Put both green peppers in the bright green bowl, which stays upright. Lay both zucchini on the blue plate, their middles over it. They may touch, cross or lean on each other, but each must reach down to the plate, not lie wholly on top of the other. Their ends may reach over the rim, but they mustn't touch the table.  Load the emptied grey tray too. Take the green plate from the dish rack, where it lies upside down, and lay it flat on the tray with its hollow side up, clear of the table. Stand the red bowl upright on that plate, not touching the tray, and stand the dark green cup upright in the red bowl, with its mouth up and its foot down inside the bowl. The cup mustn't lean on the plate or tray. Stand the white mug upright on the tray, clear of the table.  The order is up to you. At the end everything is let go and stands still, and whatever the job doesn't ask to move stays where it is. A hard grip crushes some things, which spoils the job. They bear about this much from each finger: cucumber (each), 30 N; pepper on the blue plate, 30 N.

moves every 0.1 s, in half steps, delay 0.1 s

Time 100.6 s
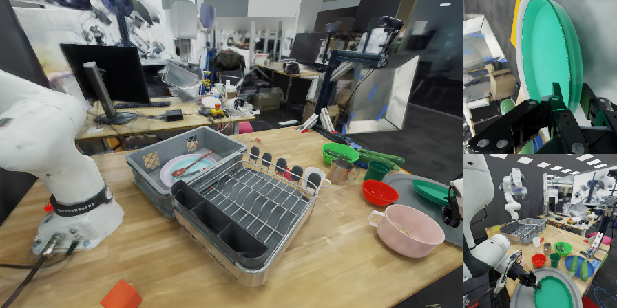C533 R684618355546563563455578456025e662462297

R502528506479500520500
R498532505481500519500
R494532506483500517500
R496530508486500514500
R496532506486500514500
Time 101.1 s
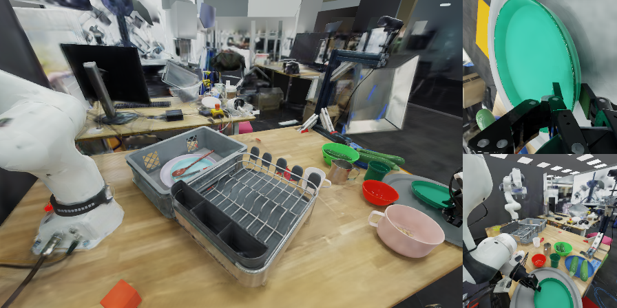C533 R684621355538575554447566447025e666462295

R496530506489500510500
R495528504494500506500
R492526501
R489524498
R489524500
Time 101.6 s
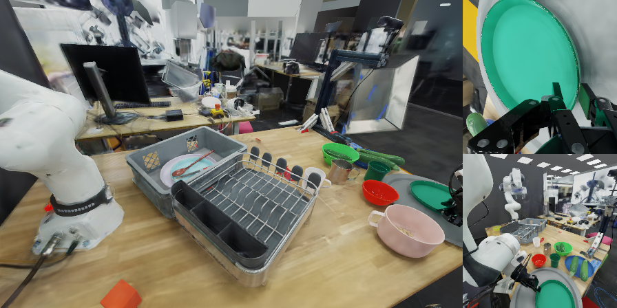C533 R683622354535578551444561444025e667462295

R490520501
R491518503
R491518503
R491518503
R491516505
R494512508
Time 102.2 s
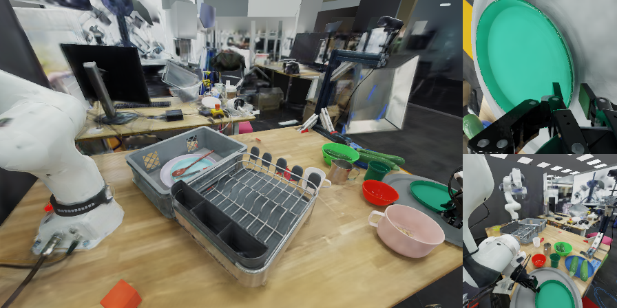C533 R683623353534579551444561443025e667463296

R497508510
R499504509
R502500506
R501498504
R503496501
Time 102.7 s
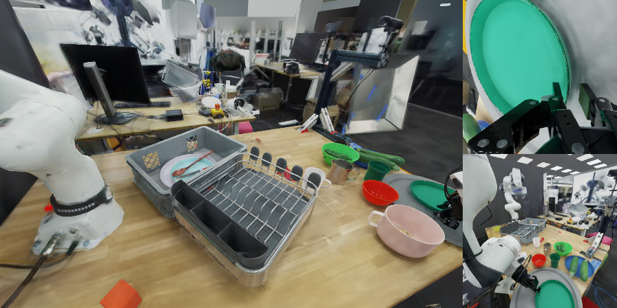C533 R682625354534579551444561443025e667464297

hold
hold
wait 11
R488474485
R474450473
R455422467494504502500
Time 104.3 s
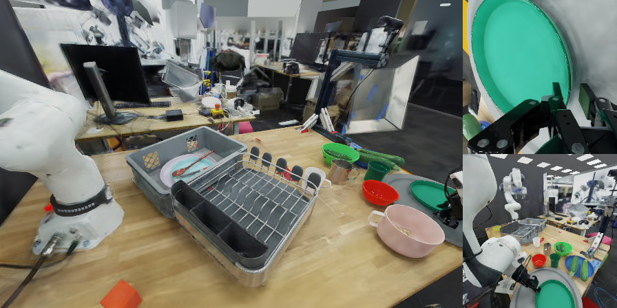C533 R681624354535579551443561445025e666462295

R440400468491504505500
R421404481487504507508
R413416493488504508508
R406432499486504509506
R429458497490500508500
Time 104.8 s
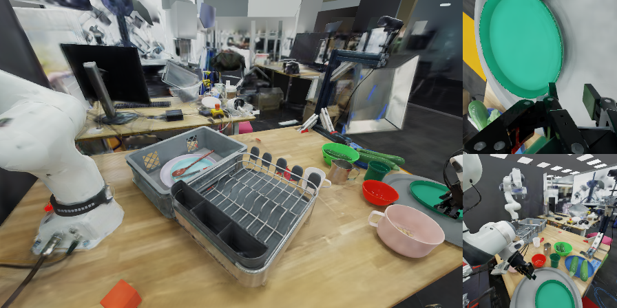C533 R669610351535582544437556446033e659453285

R429474504487500507500
R426484507487500507500
R411488512484502510500
R421490515488500508500
R415488523488498508500
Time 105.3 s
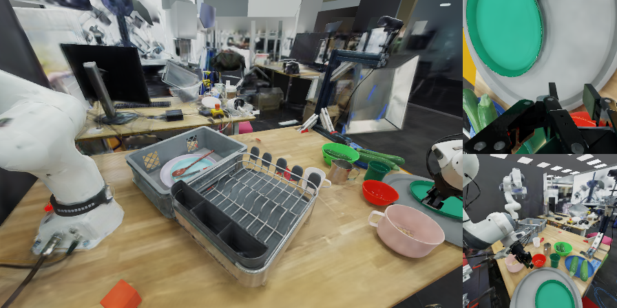C533 R655606351535586537433550446033e653451281

R413488530488500508500
R406486535487502511500
R421488534490500508500
R419490535492500507500
R425494535491500505500
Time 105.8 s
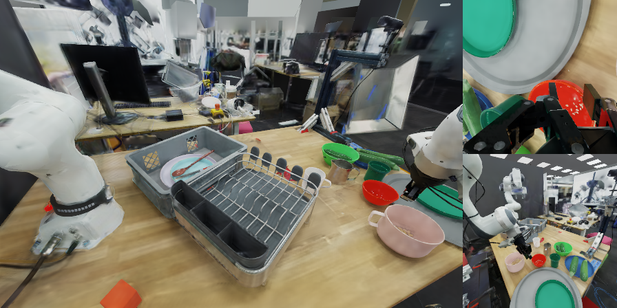C533 R640604354531590530428543446033e649451281

R427496534491500503500
R433498534491500503500
R447502531492498503500
R460514531492498503500
R471524531492498503500
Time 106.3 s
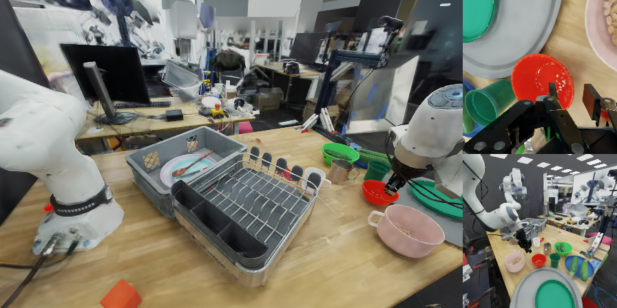C533 R630602356530592525425539446033e647451281

R475528532494498502500
R477530531494498502500
R477528531494498502500
R477526531
R477524531494498502500
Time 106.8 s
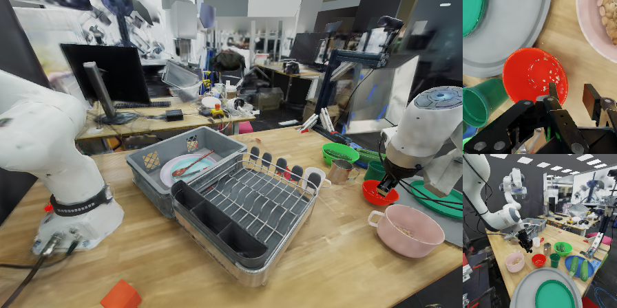C533 R627605358529593522424536446033e647453285

R480520528
R483516525
R487512524
R489510523
R488508521
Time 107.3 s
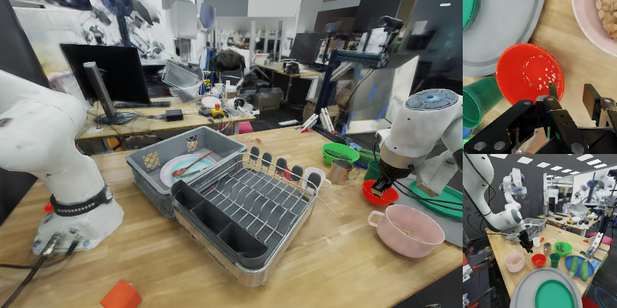C533 R626607359528594521423535447033e646455288

R490506520
R491506518
R494506513
R498504507
hold
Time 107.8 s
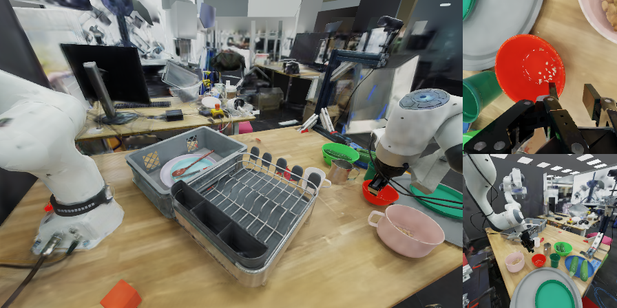C533 R624608361528594521424535445033e646456289

hold
R503498497
R503496497
R503496497
R503496497
R503496497
R501496497
R501496497
R501496497
R501496497
R501496497
R501498497
R501498497
R501498496
R501498496
hold
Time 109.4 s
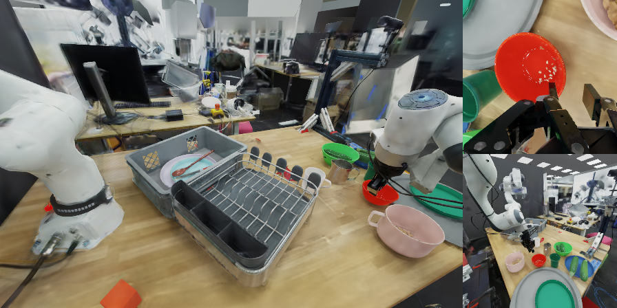C533 R625608361528594521424535445033e646456290

hold
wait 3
R508530506
R517558511
R517560513
R517572519
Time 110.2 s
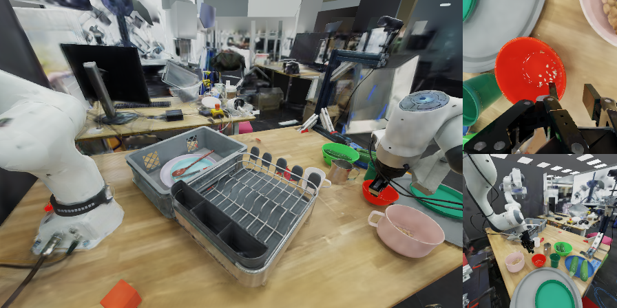C533 R627610360529594520425535444033e647457291

R510576528
R502566531
R495554529
R490540527
R489528523
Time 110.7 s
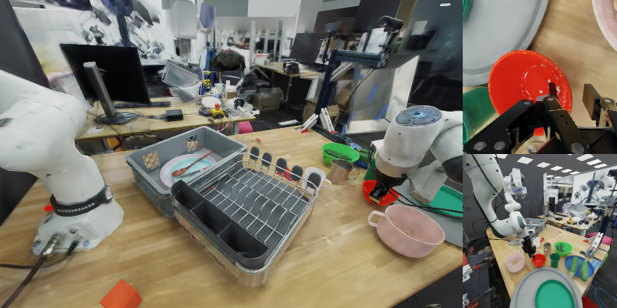C533 R630618361530594518424535444033e647462297

R488522521
R490520520
R491520518
R493518515
R495516510503500501466
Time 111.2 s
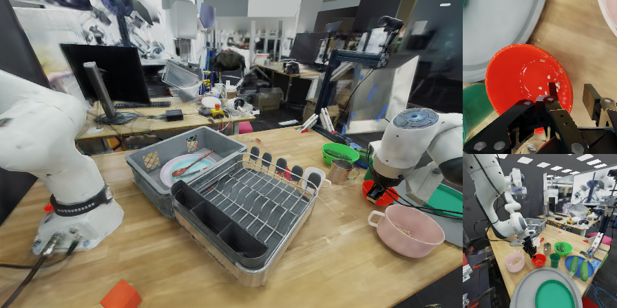C533 R629620363529594520424535445033e647463298

R496510506500500500466
R499502503500500500470
R500498500500500500481
R502494499500500500491
R501496497500500500495
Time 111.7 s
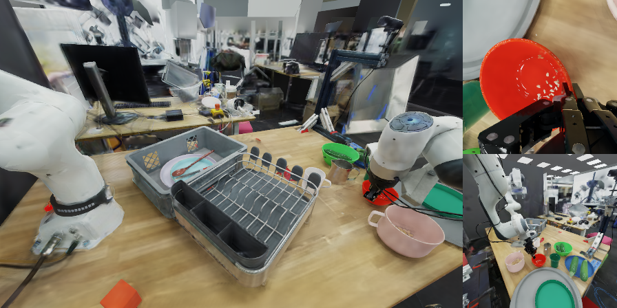C533 R628621364528594521424535445004e646464299

R501496497500500500495
R501496497500500500495
R501496497
R501496497
R501496497
R501496497
R501472497
R503448497
R515424495
R526408491
R524426485
R521450480
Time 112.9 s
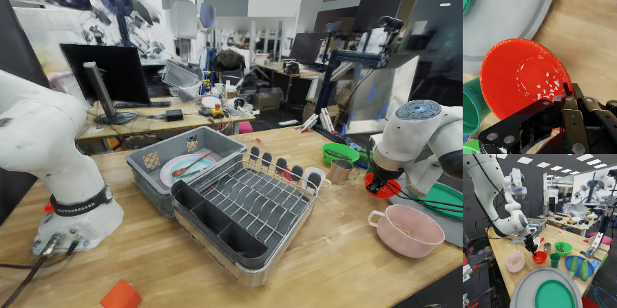C533 R630611367528593522424536446004e647460295

R513476476
R505494477494500500495
R502500482494500500495
R502500487494500500495
R503498490
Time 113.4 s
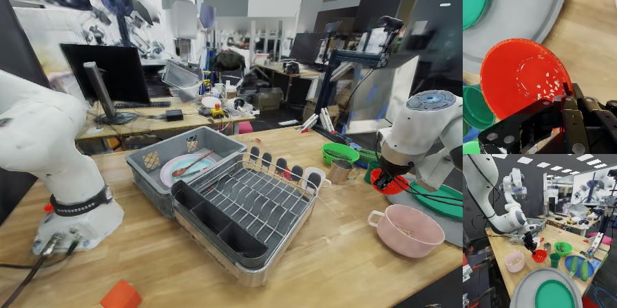C533 R631609364528594521424535446004e648457291

R504496494
R503496497
R504496499
R502496499
hold
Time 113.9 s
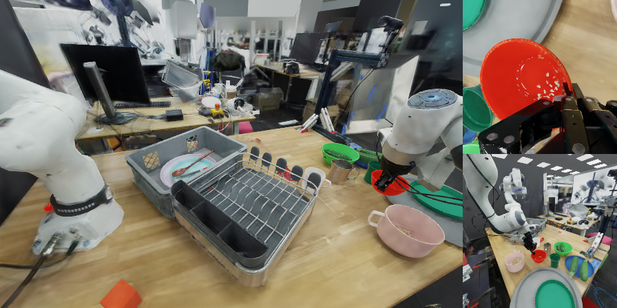C533 R631609364528594520424534445004e648457290

hold
hold
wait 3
R530500500
R559500500
R587500501
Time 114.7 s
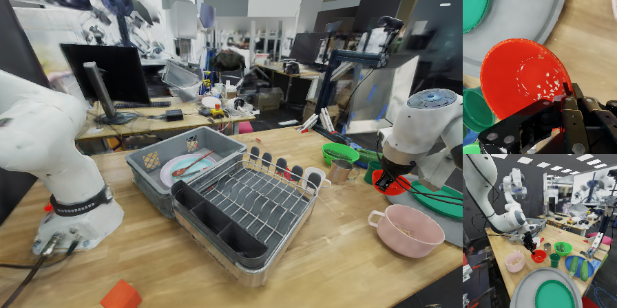C533 R634608363529594520424535445004e649456290

R573500502
R575498501
R575500501503496503495
R584498502504494505495
R562500502504494505495
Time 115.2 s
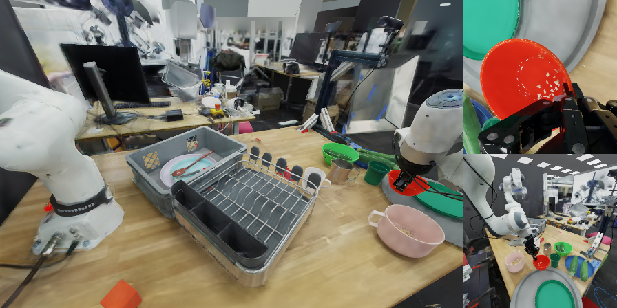C533 R650608363531593518424536446004e653455289

R566500502502494506495
R570500501502494506495
R584500502502494506495
R564500501504496505495
R568500501504496505495
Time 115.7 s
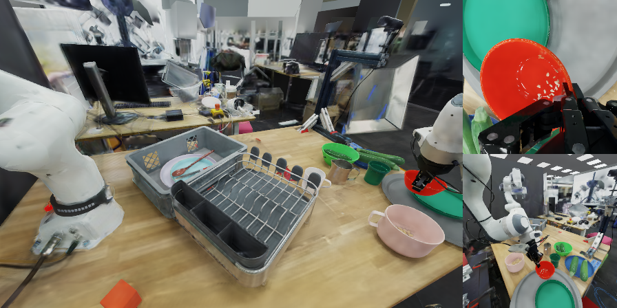C533 R664608363531593518423536446004e657455288

R570500501504494505495
R581500501502494506495
R564500501502494506495
R568504501503494503495
R567510504503494503495
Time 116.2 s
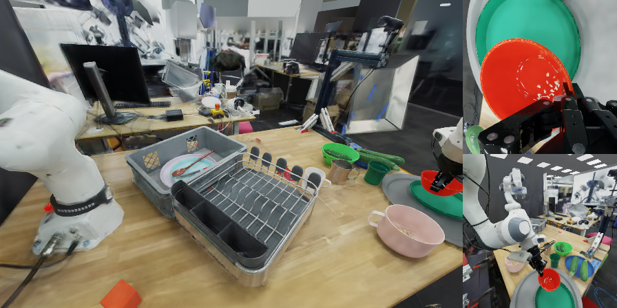C533 R678607362531594517423535447004e662455287

R568512506503494503495
R556528510504494505495
R541542513504494505495
R527554516502494506495
R516558516502496506495
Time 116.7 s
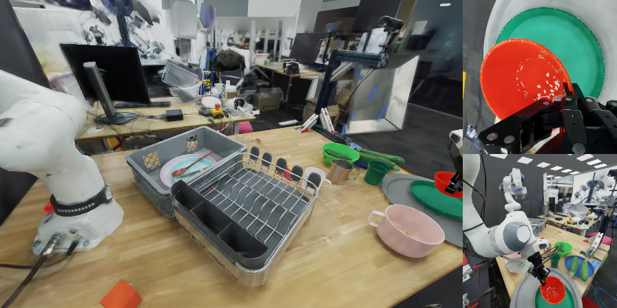C533 R688609361531593518424536445004e665456288

R509550518502498506495
R504544518504498505495
R502540518504498505495
R502538516504498505495
R501538515504498505495
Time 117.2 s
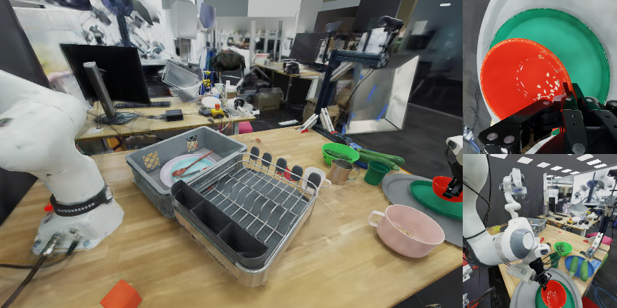C533 R689614361531593518424535445004e667460292

R501540515504498505495
R500536513504498505495
R498532513504498505495
R498526513
R498522513
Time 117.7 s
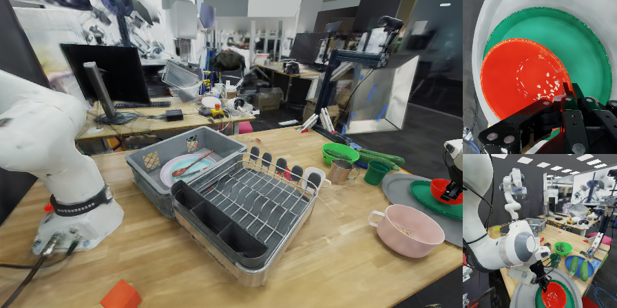C533 R689617362531593518424535445004e667462295

R498518513
R498518511
R499516509
R500514506
R499508504
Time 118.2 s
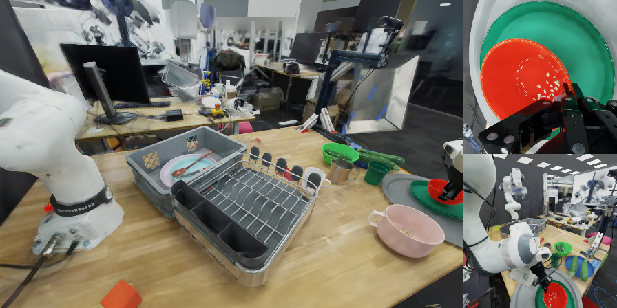C533 R689619363529594519424535445004e667463296

hold
hold
R499496498
R499496498
R501496497
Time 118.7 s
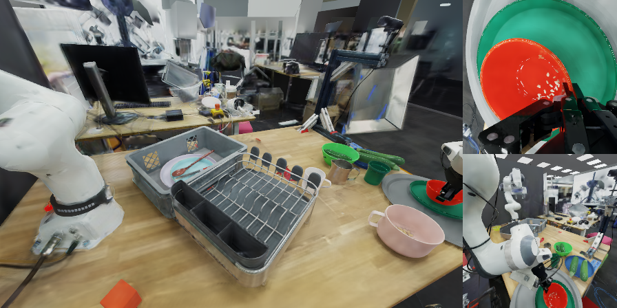C533 R689620364528594520424535445004e667464298

R501496497
R501496497
R501496497
R499496498
R499496498
R499496498
R499496498
R499496498
R499496496
R499498496
R498498494
R498500494
R498500494
hold
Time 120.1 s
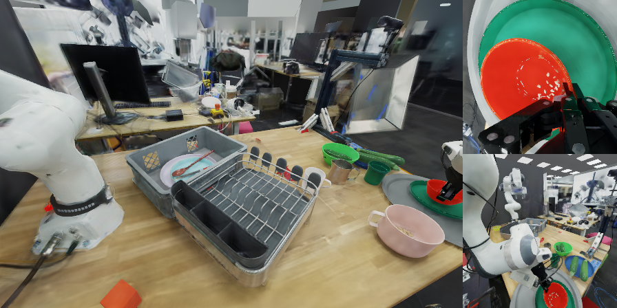C533 R689619363528594520424535445004e667464297

hold
hold
hold
hold
R503500501500500500519
R503500501500500500519
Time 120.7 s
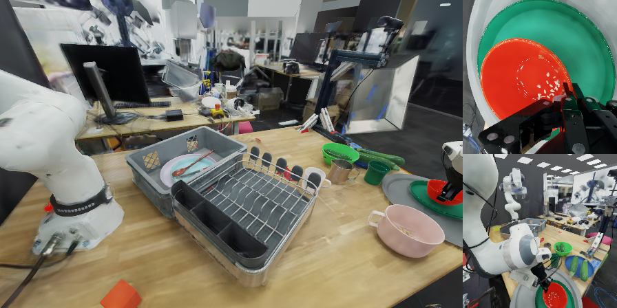C533 R689619363528594520424535445005e667464297

R503500501500500500518
R503500501500500500508
R502502499
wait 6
R494476494
R483450489
R471430497494500506500
